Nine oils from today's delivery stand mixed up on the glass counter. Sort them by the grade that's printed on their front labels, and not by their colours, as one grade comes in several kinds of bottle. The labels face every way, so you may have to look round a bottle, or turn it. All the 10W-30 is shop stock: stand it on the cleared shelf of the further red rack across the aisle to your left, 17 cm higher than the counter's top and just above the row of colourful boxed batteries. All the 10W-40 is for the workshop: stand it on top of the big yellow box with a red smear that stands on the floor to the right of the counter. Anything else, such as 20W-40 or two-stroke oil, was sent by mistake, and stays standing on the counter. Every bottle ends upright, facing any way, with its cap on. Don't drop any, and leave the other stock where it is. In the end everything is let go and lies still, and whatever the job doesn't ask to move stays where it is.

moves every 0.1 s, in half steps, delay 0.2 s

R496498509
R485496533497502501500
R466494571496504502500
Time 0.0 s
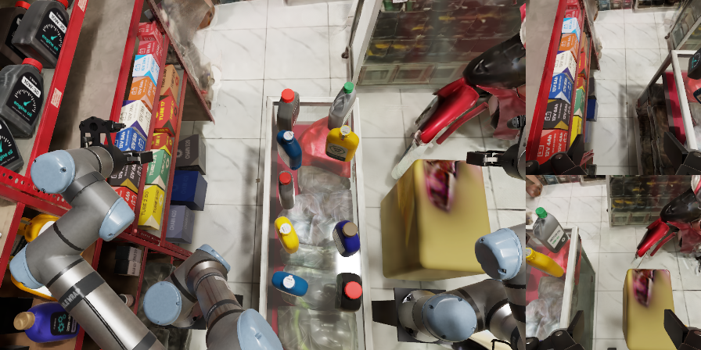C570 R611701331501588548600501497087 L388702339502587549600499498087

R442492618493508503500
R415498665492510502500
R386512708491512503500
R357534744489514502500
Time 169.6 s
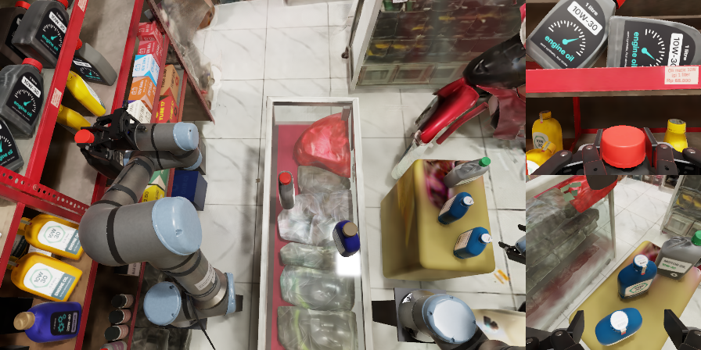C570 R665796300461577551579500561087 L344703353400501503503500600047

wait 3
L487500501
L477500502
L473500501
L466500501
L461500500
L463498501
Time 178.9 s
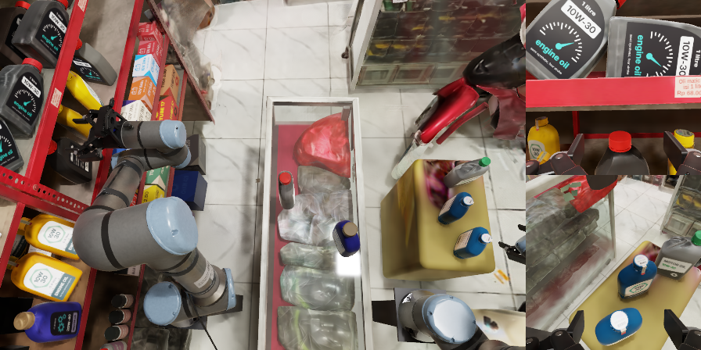C570 R665796300461577551579500561087 L337700354400501503503500600087

hold
hold
hold
hold
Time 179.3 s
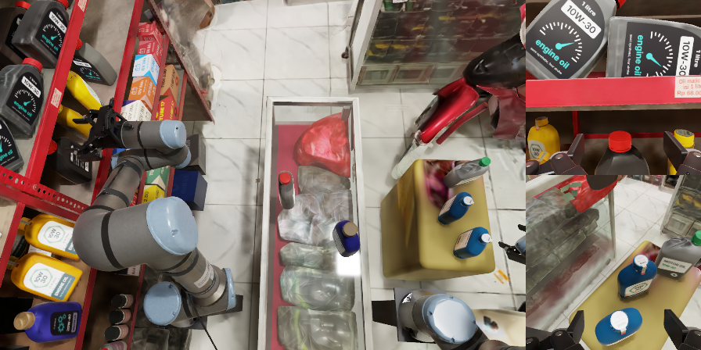C570 R665796300461577551579500561087 L337700354400501503503500600087

hold
hold
hold
hold
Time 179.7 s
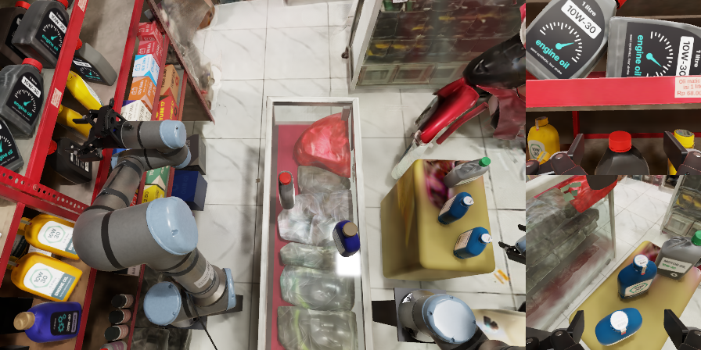C570 R665796300461577551579500561087 L337700353400501503503500600087

done
